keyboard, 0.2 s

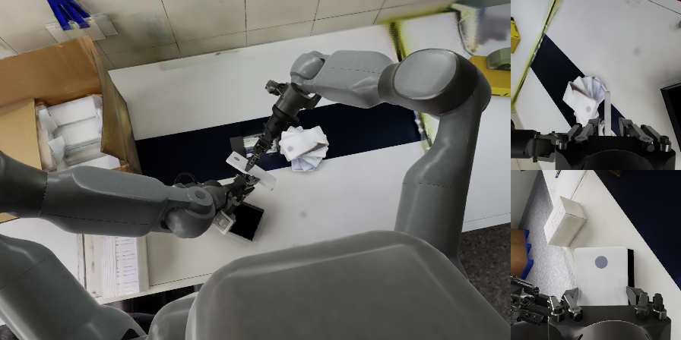R -17 896 278, -51 61 -61, 20 77 60, 72. L -1 862 215, 48 79 39, -50 61 -62, 31. Camera 1081, 0 96 28, 100 0 0

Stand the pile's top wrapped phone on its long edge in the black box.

R> a2 r6 s7 x13 L> x1
